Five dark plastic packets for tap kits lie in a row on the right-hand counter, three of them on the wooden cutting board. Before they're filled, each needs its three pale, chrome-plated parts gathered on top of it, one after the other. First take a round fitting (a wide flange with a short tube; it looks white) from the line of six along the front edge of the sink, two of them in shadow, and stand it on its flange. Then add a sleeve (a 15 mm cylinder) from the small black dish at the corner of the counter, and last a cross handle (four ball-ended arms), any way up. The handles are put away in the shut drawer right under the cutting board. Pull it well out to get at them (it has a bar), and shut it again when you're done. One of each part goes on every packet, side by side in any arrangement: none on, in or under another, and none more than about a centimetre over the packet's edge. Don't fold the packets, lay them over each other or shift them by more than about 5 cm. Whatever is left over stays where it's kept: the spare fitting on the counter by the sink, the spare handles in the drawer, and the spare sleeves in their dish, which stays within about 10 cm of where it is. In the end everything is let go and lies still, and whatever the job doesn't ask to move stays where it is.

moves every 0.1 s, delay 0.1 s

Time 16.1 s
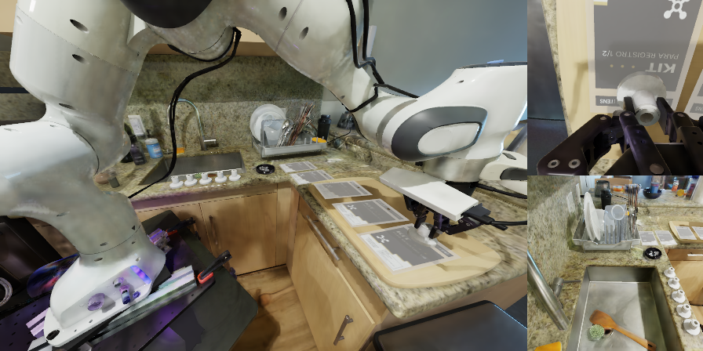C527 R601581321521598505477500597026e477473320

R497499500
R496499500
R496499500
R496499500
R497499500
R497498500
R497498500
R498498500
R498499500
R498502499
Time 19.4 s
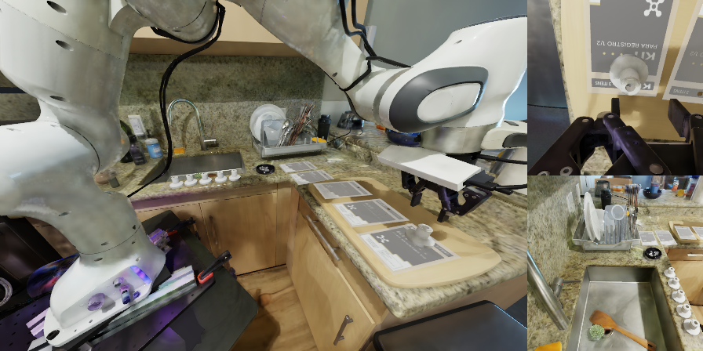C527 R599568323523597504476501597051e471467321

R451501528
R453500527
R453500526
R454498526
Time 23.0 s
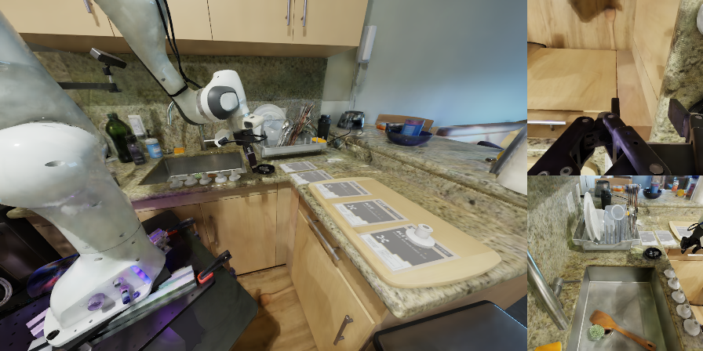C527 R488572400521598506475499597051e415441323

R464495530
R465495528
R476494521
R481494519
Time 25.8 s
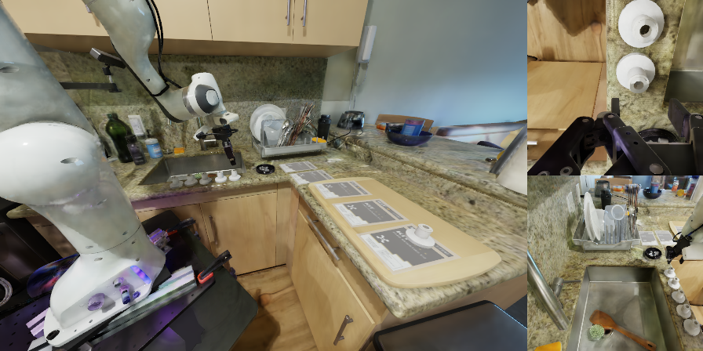C527 R465572418520598505477500597051e412442327

hold
hold
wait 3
R499509498
R498519498
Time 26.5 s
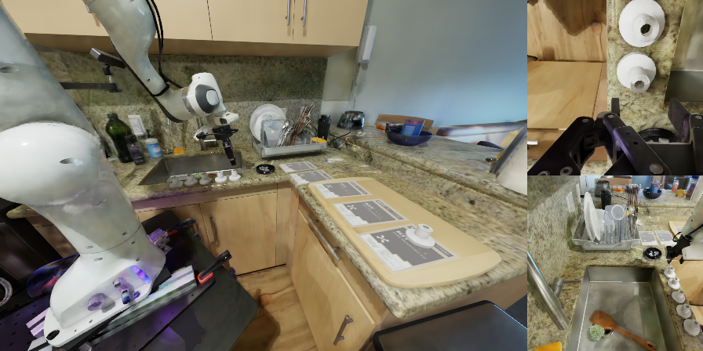C527 R465572418520598504477500597051e412442327

R497520498
R496525501
R497525502
R498524503
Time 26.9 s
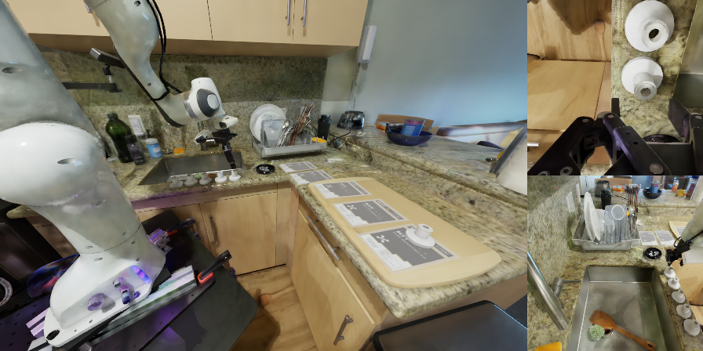C527 R465576417522598503476502597051e414442329

R498523504
R498519504
R497517504
R497515504
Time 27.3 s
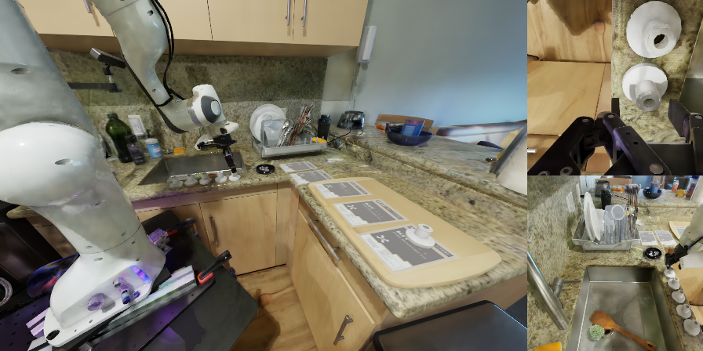C527 R465580417522598503476502597051e418443331

R498515504
R498515504
R498513504
R498510504
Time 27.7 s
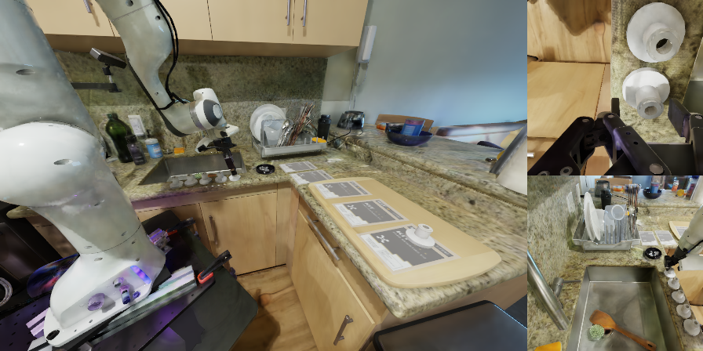C527 R465584417522597503476502597051e420443333

R498507504
R499505504
R499504505
R499504503502501501460
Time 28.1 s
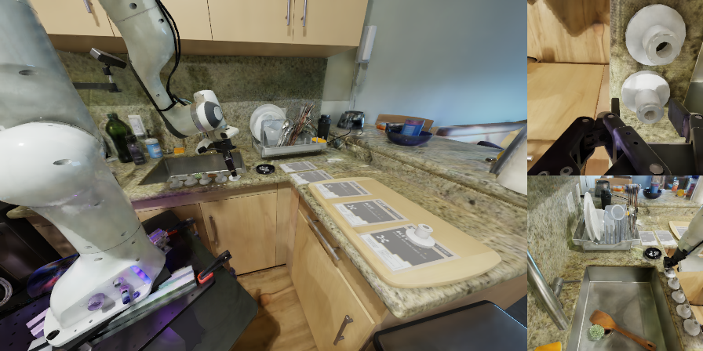C527 R464585417522598504476502597051e421444334

R500504502501500500460
R500502501500500500460
R501501500500500500462
R501500500500500500472
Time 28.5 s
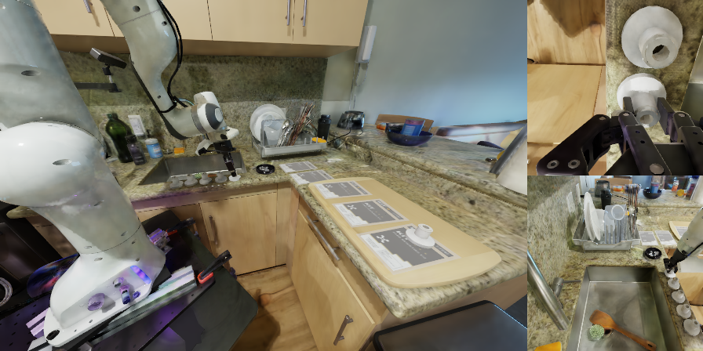C527 R464586418521598505476500597027e422444335

R501499500500500500473
R500499500500500500474
R500499500500500500474
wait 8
R499489501
R499479501
R507465496
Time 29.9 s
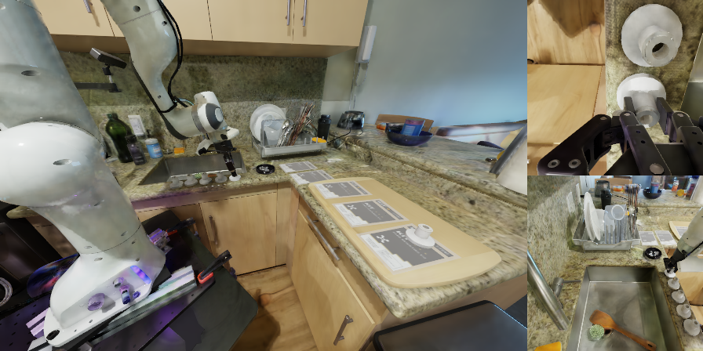C527 R464586418521598505477500597026e421444334

R515454490
R527460481
R535472475
R538485471
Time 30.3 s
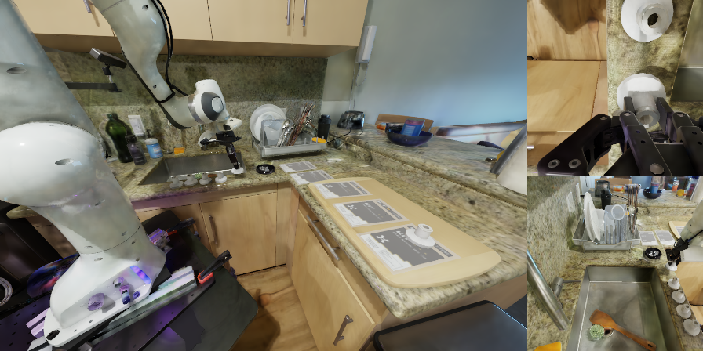C527 R469575418521597507477498597026e416442329

R540495469
R541500468
R541501470
R541501472
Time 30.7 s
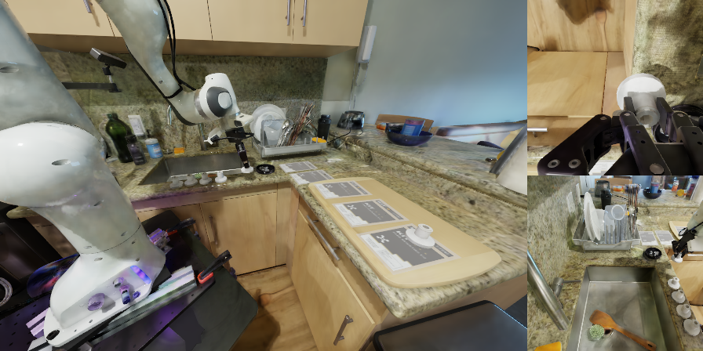C527 R482573410522597506477499597026e416442327

R541502475
R542502478
R543503479
R545503480
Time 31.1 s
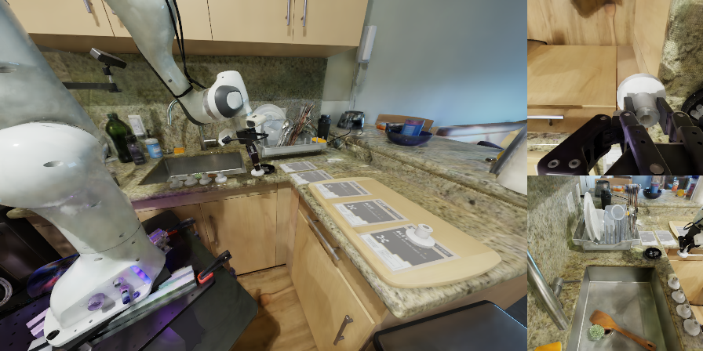C527 R494572402522597505478501597026e419442326

R545504481
R545504481
R546504481
R545505482
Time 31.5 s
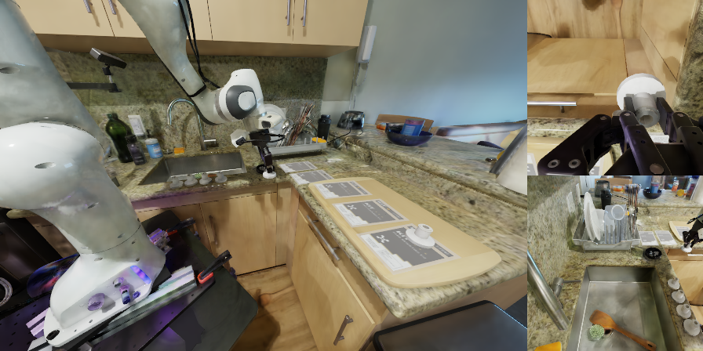C527 R507572395522597504478501597026e423442326

R546505481
R546505481
R546505481
R547504481
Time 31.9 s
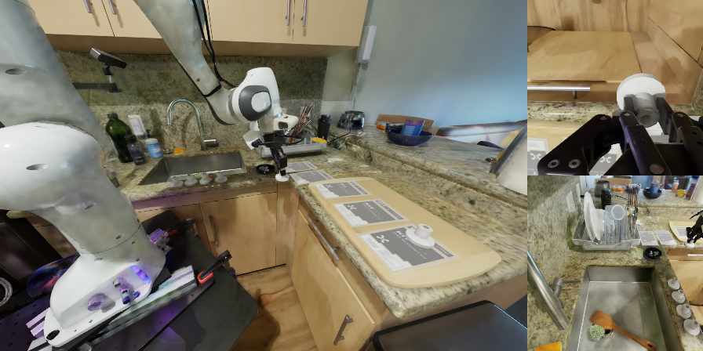C527 R520572389522597504478501597026e429444327

R547505481
R546505482
R546505481
R547505481
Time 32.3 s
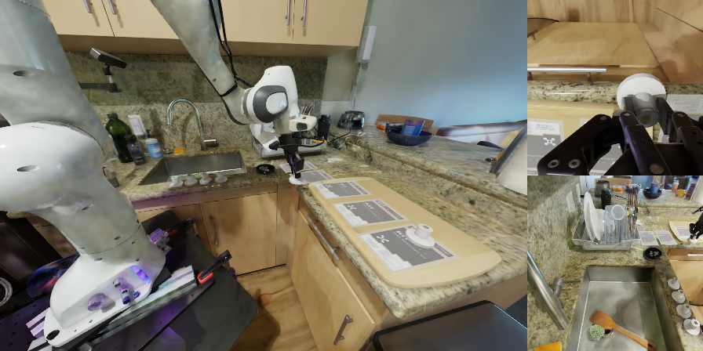C527 R533572383523597505478501597026e435445328

R546505481
R546505480
R546505479
R544505480499499503490
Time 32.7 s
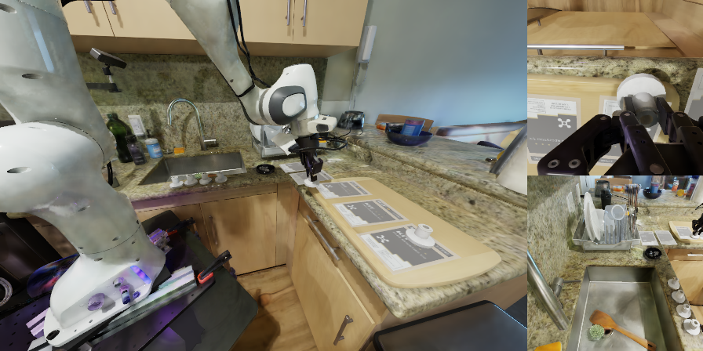C527 R546572377524597505478500597026e442448329

R545505479499499503490
R545505480500499503490
R545505480500499503490
R545506480500499503490
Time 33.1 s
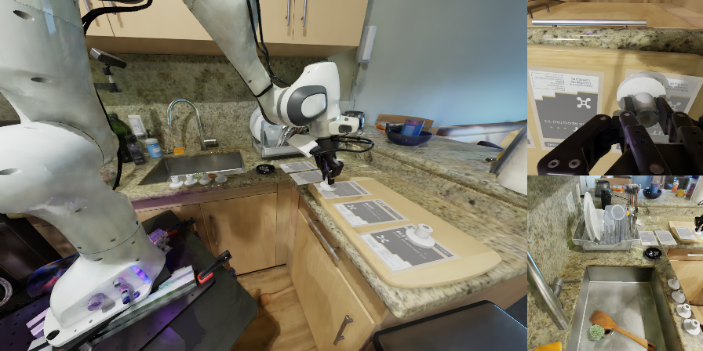C527 R559572370524597505478501598026e449451330

R546506479500499503490
R545506480500498503490
R546506480500498503490
R546506480500499503490
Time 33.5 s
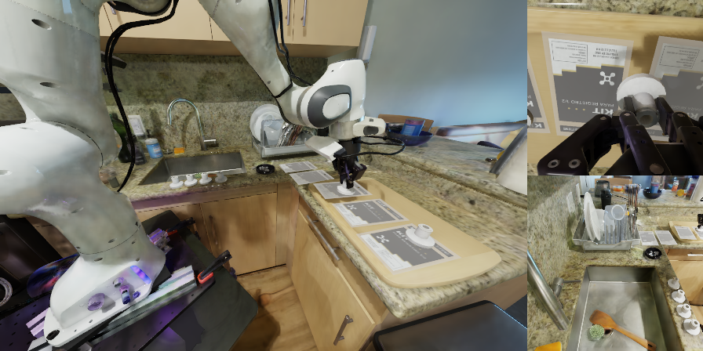C527 R572572363524597504478501597026e456455329

R545506481501499503490
R545506481501499503490
R543507482501499503490
R539507484501499503490
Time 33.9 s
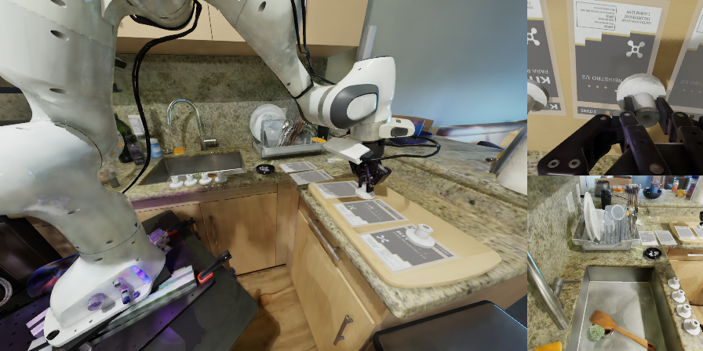C527 R584572357524597504478502598026e464461329

R534507487501499503490
R523506492501498503490
R516511495501498503490
R510514497502499503490
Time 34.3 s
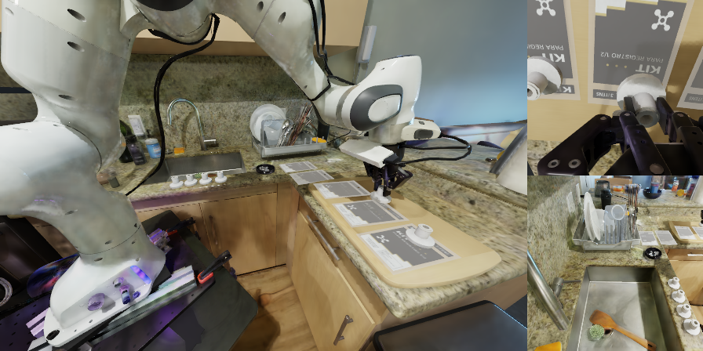C527 R593572353524597503478502597026e470466328

R507516498502499503490
R505516497502499503490
R504513497501499503490
R503512498502499502490
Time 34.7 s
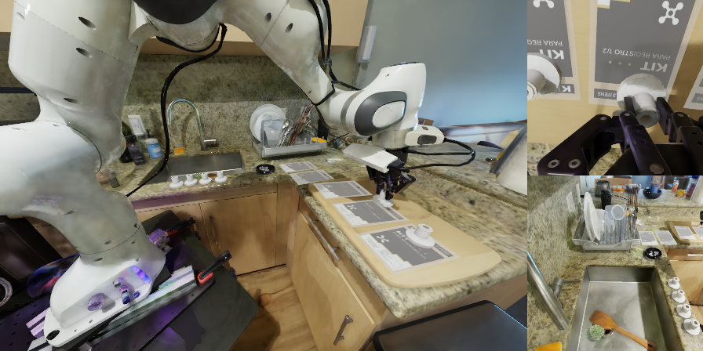C527 R595576352523597503478502597026e472469328

R502512498
R501513498
R501512498
R502509499
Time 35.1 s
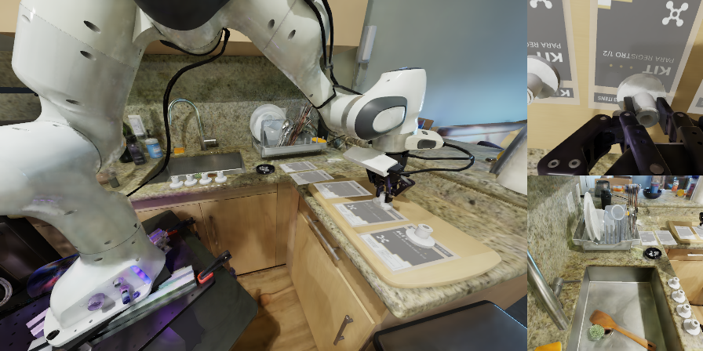C527 R595578352522598503478502597026e473470329

R502506499
R503504499
R502504499
R502504499
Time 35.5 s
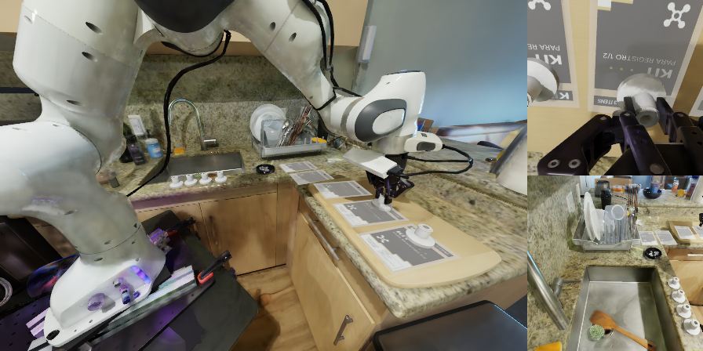C527 R595579352522598503478502597026e474471329

R502504499
R502503501
R501501502
R500500502
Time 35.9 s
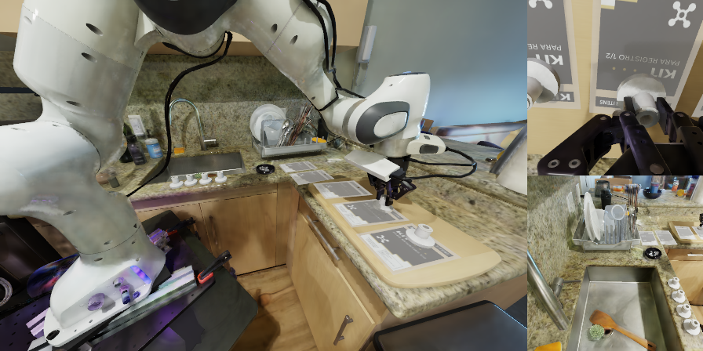C527 R596580351521598505477500597026e474471328

R500499502
hold
hold
hold
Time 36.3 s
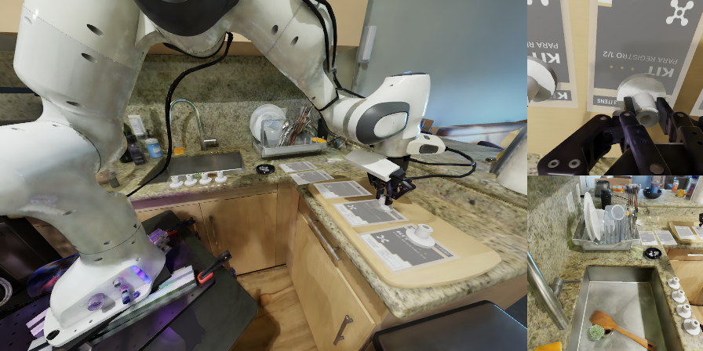C527 R596580352521598505477500597026e475472328

hold
R499503499
R499506499
R499506499
R499505499
R499503499499500500526
R500501499499500500526
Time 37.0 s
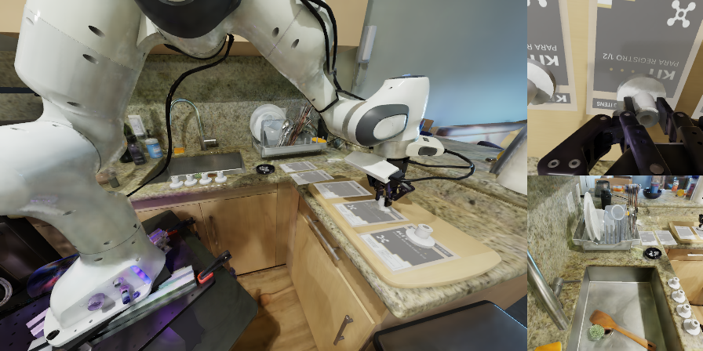C527 R596581352521598505477500597026e475472328

R500500499499500500526
R500500500499500500518
R500500500499500500508
hold
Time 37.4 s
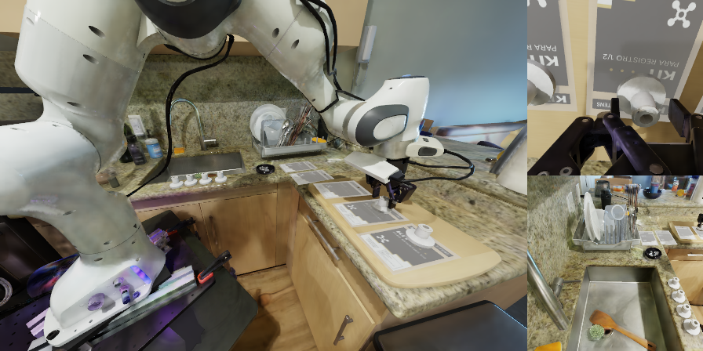C527 R596582352521598505477500597052e475472328

hold
hold
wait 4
R500491498
R500481498
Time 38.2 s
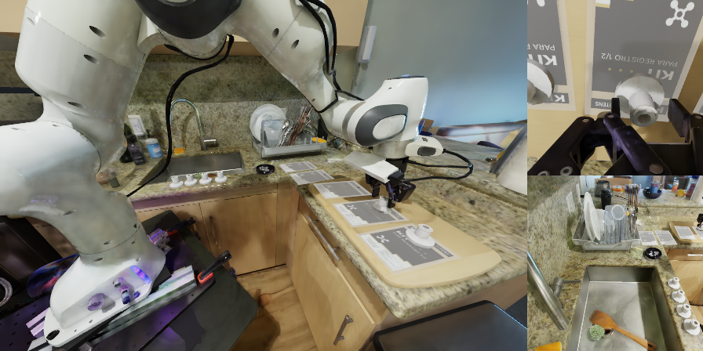C527 R596582352521598505476500597051e475472328

R495465500
R488451502
R472457507
R458469512
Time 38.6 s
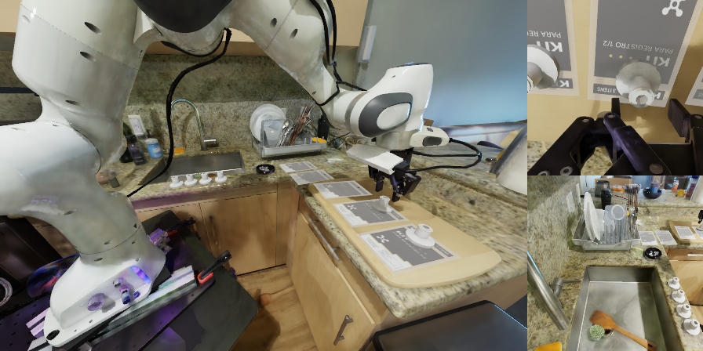C527 R597574353523597505476501597051e473470328

R446484514
R438496515500502503500
R436499514
R439498512
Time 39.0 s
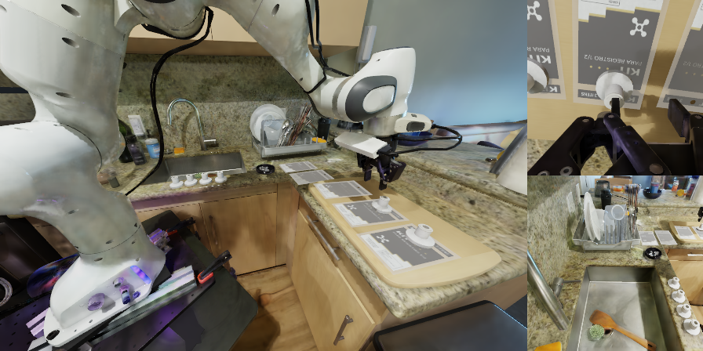C527 R587569359521598505475500597051e466463329

R439497512
R439496512
R439496513
R439496513
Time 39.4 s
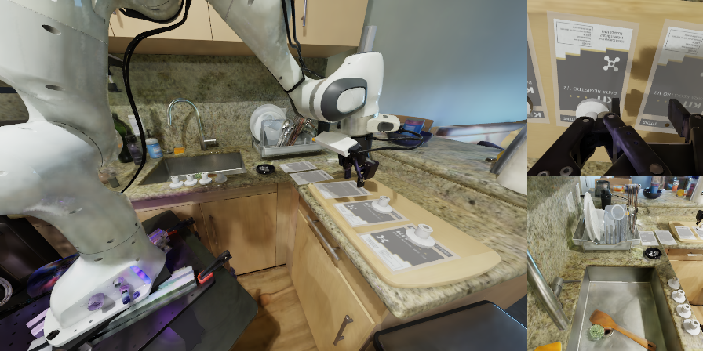C527 R574570364520598505475500597051e458457330

R439496514
R441496513
R441496514
R441497514
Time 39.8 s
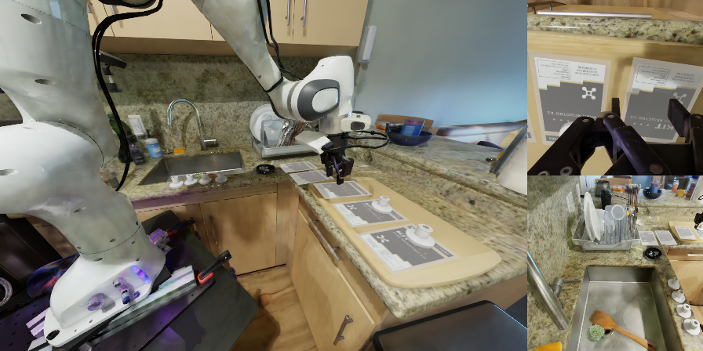C527 R560570370520598505476500597051e450452330

R442497514
R441497514
R442496514
R443496513
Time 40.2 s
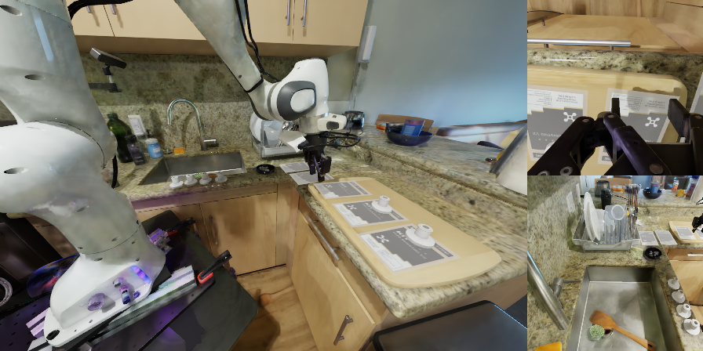C527 R546570376519598505476500597051e442448329

R443496514
R443496514
R444496513
R444497513
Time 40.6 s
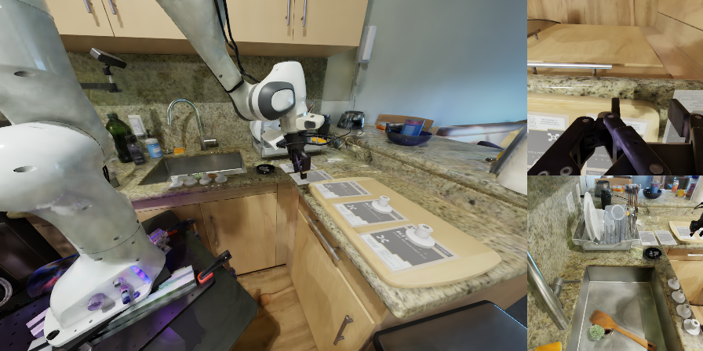C527 R532570382519598505476500597051e434445328

R445497513
R446497512
R446497512
R446497512
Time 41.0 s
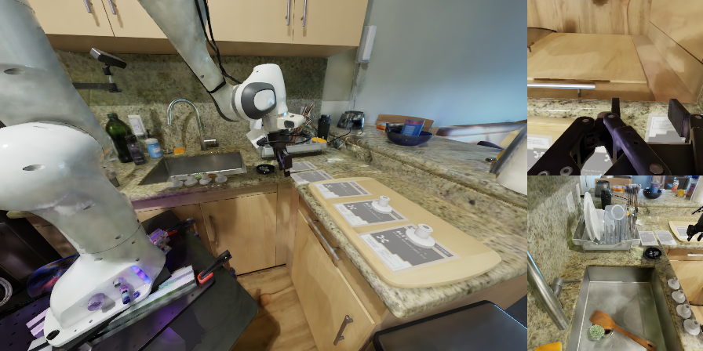C527 R519571388519598505476500597051e428443326

R447497512
R447497512
R448497511
R449498510
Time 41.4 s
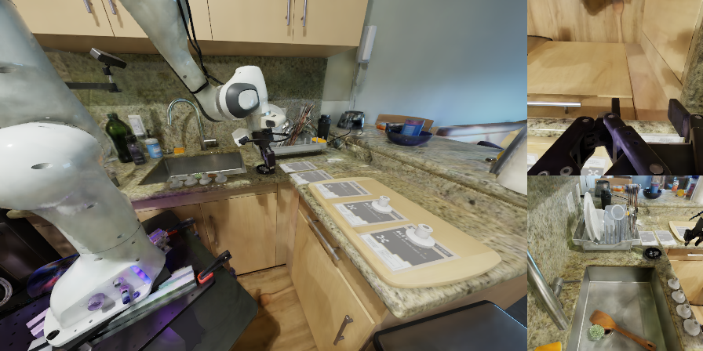C527 R505571394519598505476500597051e421442325

R449498510
R449498510
R450498510
R450498510
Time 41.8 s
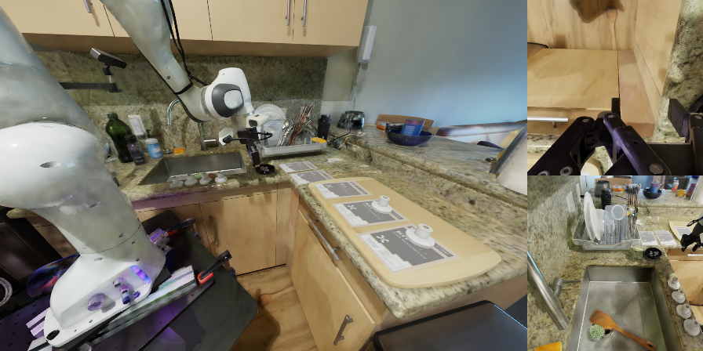C527 R491571399519598505475500597051e415441323

R450498510
R451499509
R450499508
R450499508
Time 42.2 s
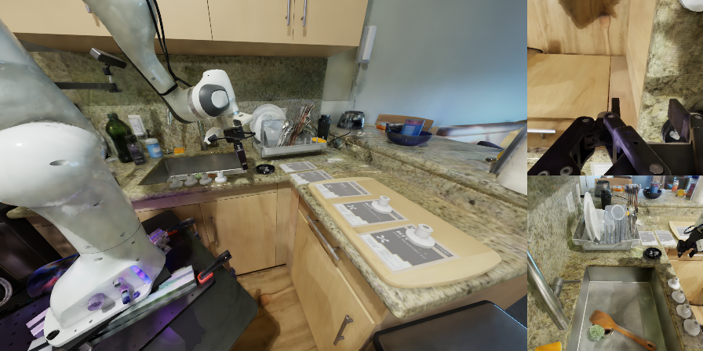C527 R479571405520598506475499597051e411441322

R451499507
R452499506
R457499505
R464499501499503500500
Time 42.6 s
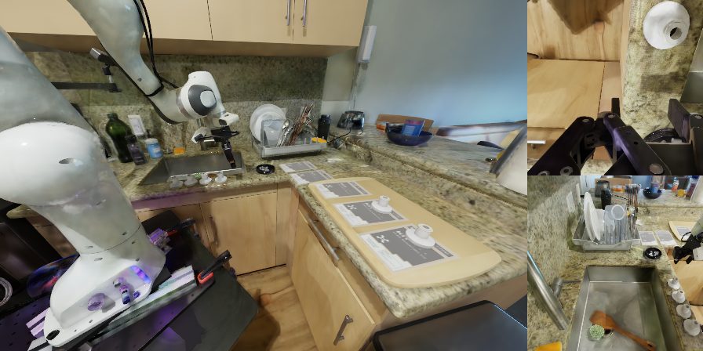C527 R466571411521598506474499597051e408441322

R470499499499503500500
R475500498499503500500
R478500497499503500500
R481500496499503500500
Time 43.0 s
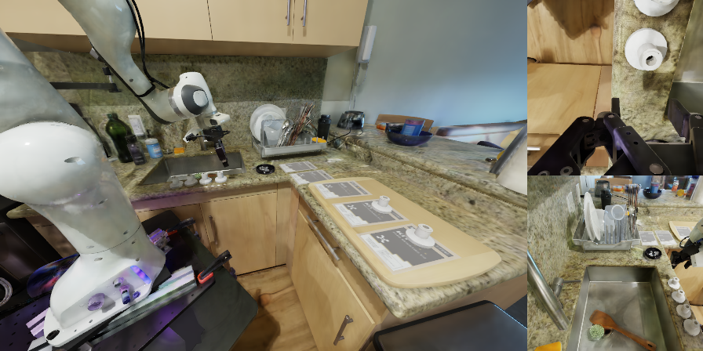C527 R457572414521598506474499597051e406441321

R483499495499503500500
R485499495498503500500
R486499495498503500500
R486498496
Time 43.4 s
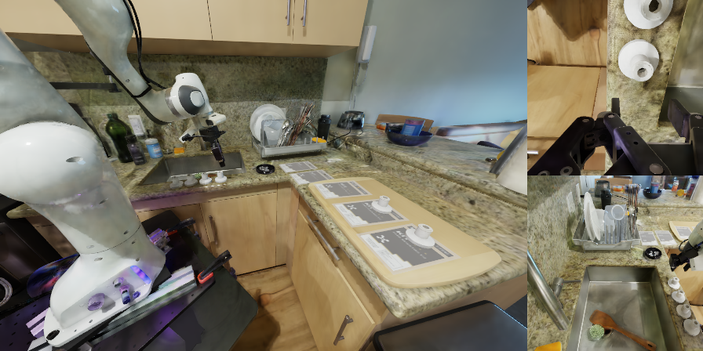C527 R453572415521598506475499597051e405441322

R486498497
R489497496
R492497495
R494497494
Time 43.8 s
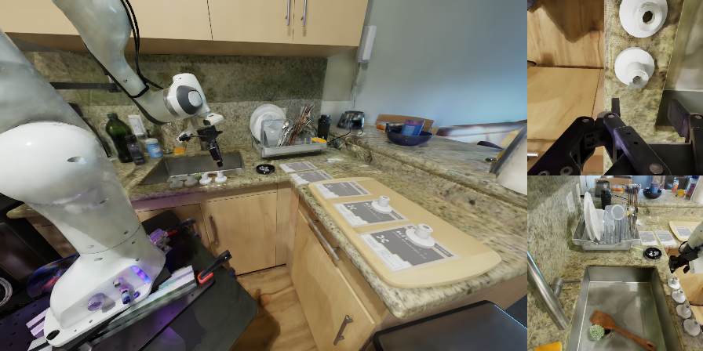C527 R450572416521598506475500597051e404441322

R495498494
R495498494
R496498495
R498498496
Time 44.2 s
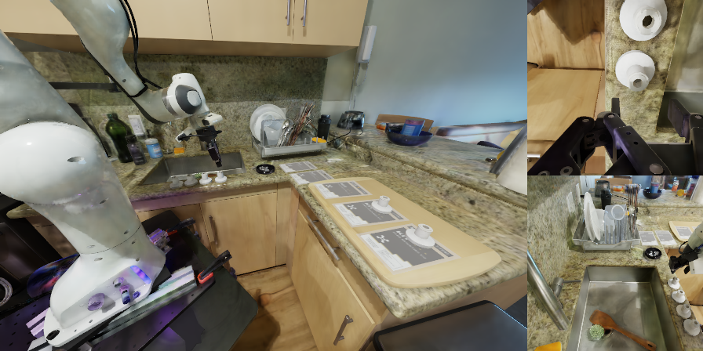C527 R449572415521598505476500597051e404441321

R500499497
R501500498
R501501498
R501502498
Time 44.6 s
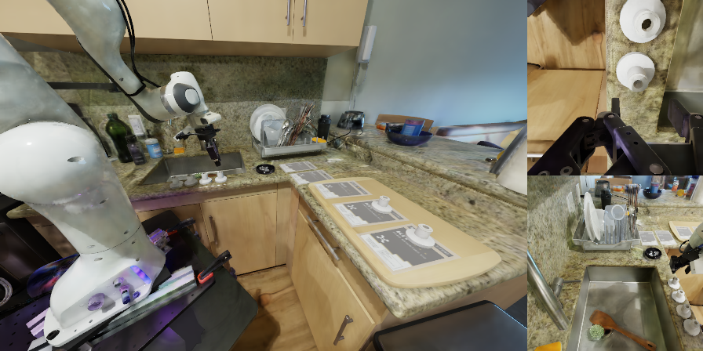C527 R449571415521598504477501597051e403442320

R501502498
R502501499
hold
hold
hold
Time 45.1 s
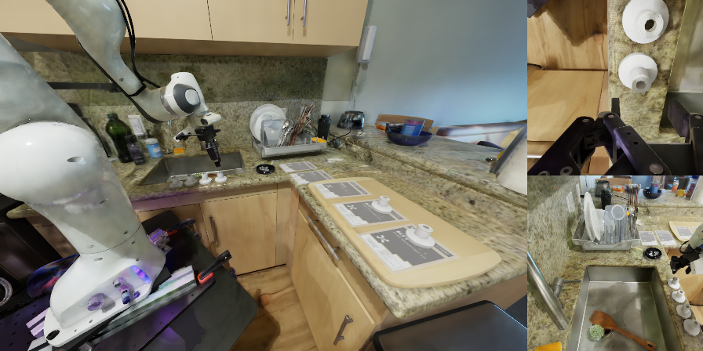C527 R449571414521598504477501597051e403442320

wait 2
R499511501
R498521501
R498521501
R498525502
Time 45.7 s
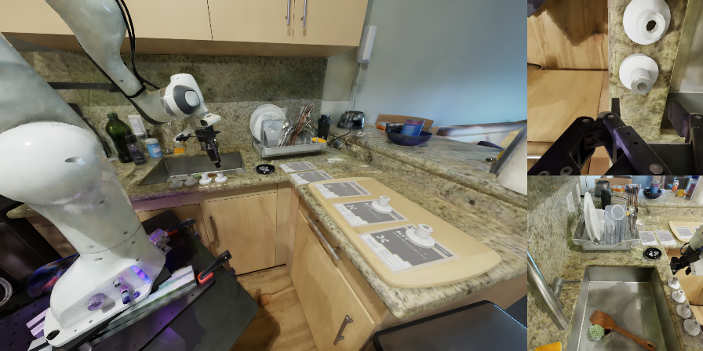C527 R449573414521598504477501597051e403442321

R499525504
R500525504
R500523505
R499520505
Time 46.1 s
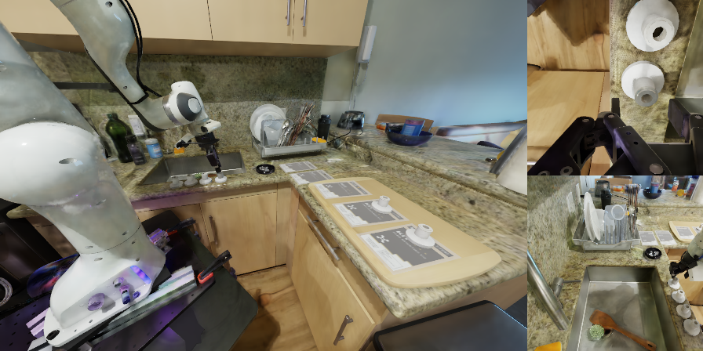C527 R448579413522597504477501597051e406442325

R499517505
R499516505
R499515505
R499516505
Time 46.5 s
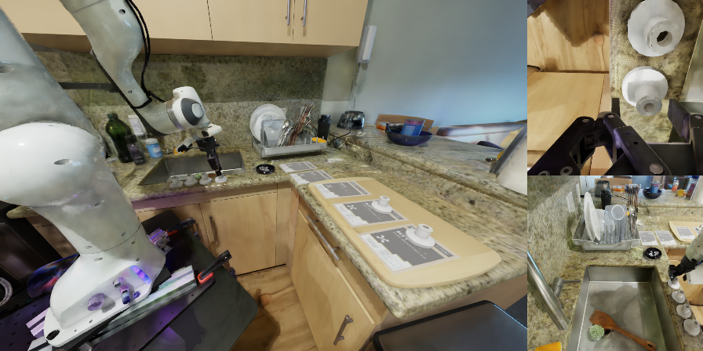C527 R448582413522598504477501597051e409442328

R499514505
R499511505
R499508505
R499506506
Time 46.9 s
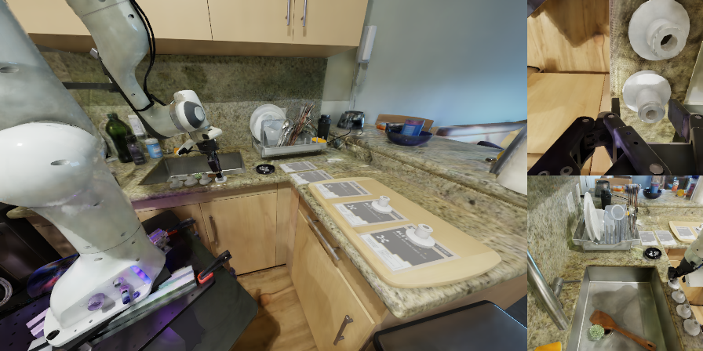C527 R448585413522598504477502597051e411442329

R499505506
R500504506501499501460
R500504505501499501460
R500503504501500501460
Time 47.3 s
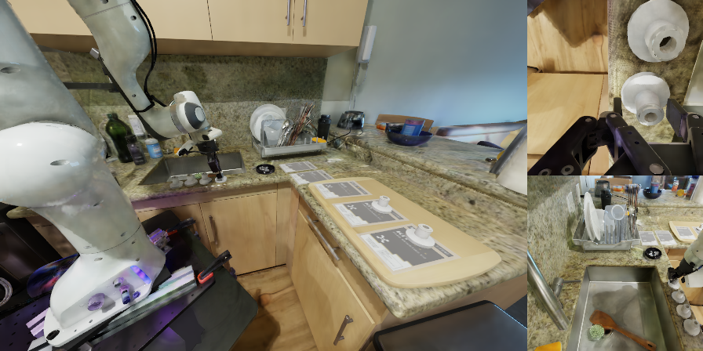C527 R448585413522598504477501597047e412442330

R501502503500500500462
R501500502500500500472
R501500501500500500474
R500500500500500500474
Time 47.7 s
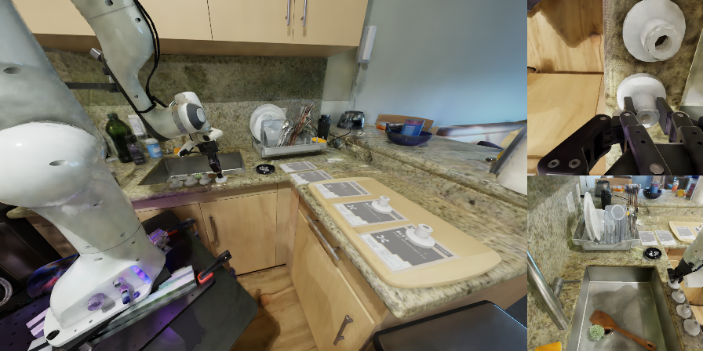C527 R448586415521598505477500597026e413442331

R500500499500500500474
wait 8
R499490499
R499480499
R507465498
R515452495
R528456492
